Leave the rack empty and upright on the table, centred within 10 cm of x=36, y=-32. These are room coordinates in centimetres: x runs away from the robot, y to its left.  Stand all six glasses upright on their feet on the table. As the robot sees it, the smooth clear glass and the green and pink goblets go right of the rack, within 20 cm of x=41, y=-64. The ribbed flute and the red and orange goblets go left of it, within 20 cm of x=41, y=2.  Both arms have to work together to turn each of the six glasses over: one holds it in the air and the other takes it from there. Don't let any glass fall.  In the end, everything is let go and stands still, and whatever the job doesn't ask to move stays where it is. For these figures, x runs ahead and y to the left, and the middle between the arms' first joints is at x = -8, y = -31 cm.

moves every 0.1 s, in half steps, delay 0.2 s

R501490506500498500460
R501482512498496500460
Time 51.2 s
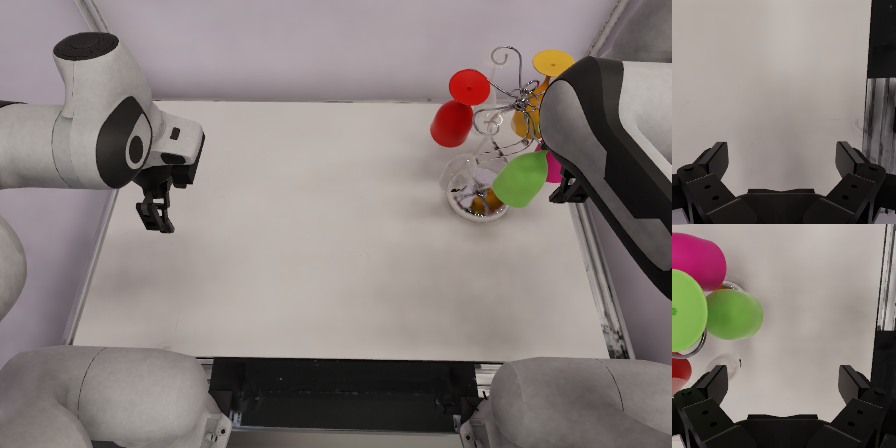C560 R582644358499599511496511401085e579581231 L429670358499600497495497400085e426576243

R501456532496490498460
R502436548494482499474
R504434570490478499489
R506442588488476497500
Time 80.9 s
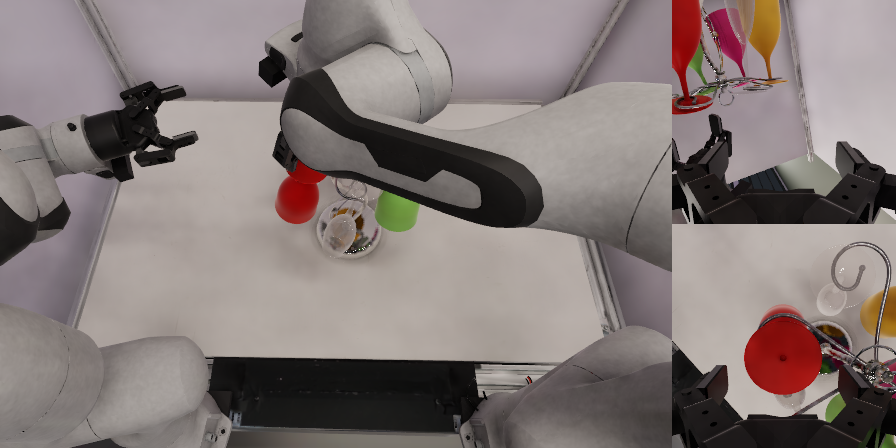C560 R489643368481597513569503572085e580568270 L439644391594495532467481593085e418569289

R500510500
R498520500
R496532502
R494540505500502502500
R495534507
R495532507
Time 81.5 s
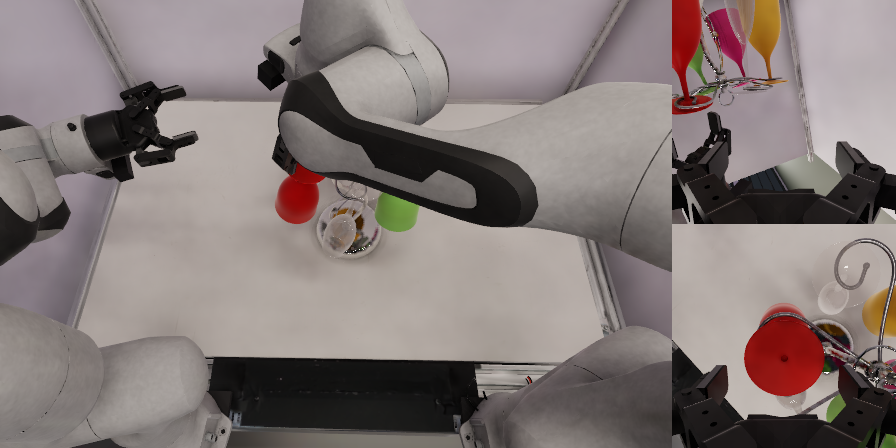C560 R489645368482598513569504572085e579568270 L439644391594495532467481593085e418569289

R494528505
R494524503
R496522502
R496522502
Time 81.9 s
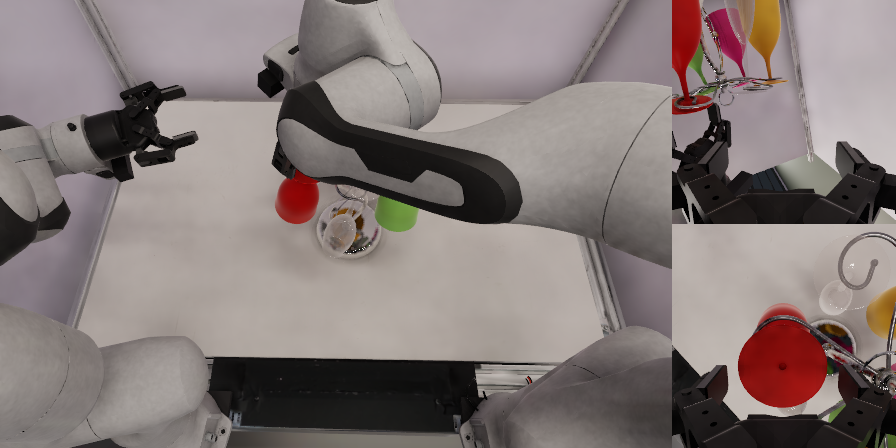C560 R488649369482598512569504572085e578568272 L439644391594495532467481593085e418569289

R496524502
R496524502
R494524501
R496518500
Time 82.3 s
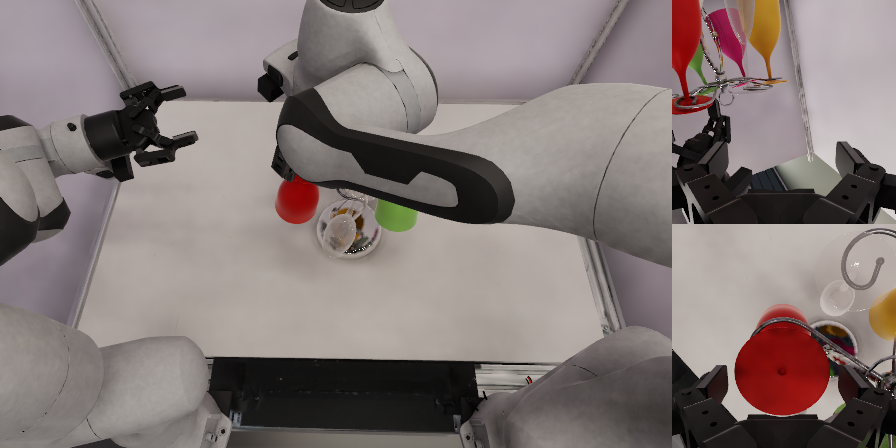C560 R488651369482598512569504572085e577568273 L439644391594495532467481593085e418569289

R496512500
R498506500
R498504500
R498504500
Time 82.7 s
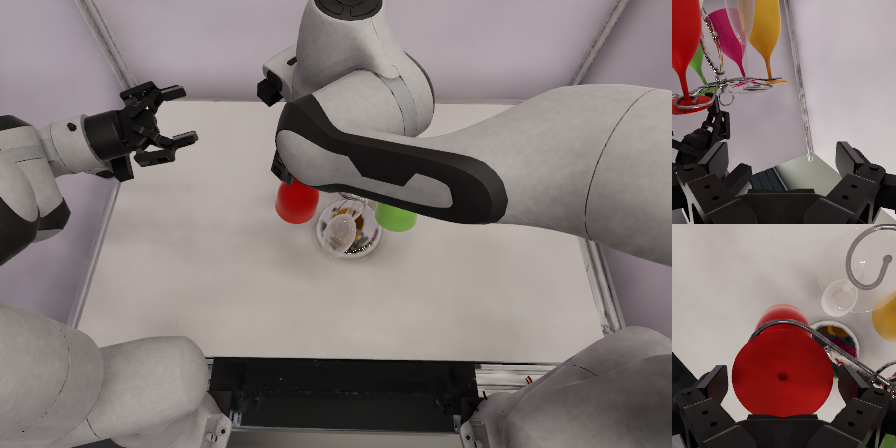C560 R488653369482598512569504572085e577568274 L439644391594495532467481593085e418569289

R498504500
R500504498
R502504496
R502502496
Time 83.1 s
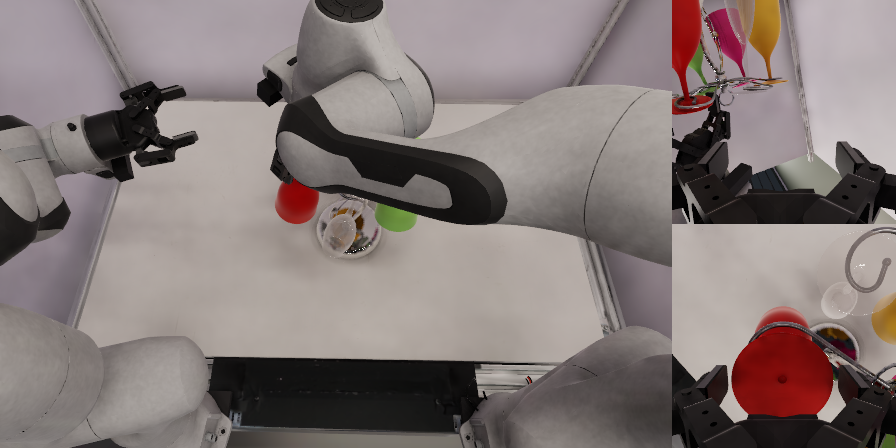C560 R487654370481597513569504572085e577568274 L439644391594495532467481593085e418569289

R502498496
R502496496
R502494496
R504494498
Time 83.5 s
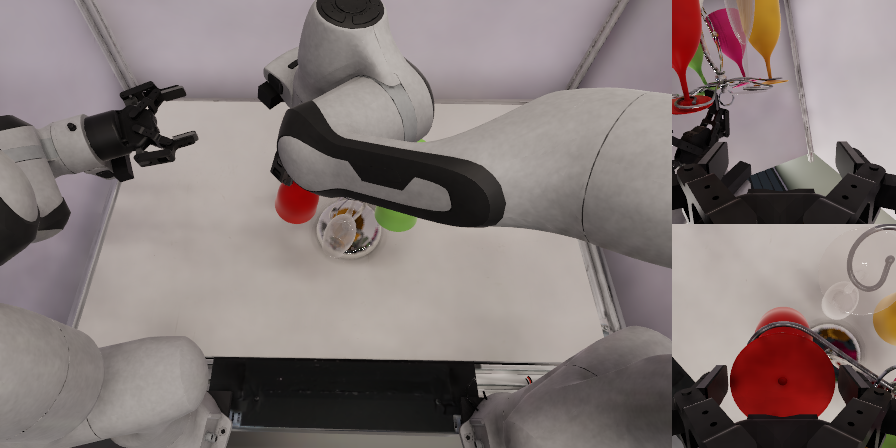C560 R487654370481597513569504572085e577568274 L439644391594495532467481593085e418569289

R504494498
R504494498
R504496498
R504498498
R504500498
R502502498
hold
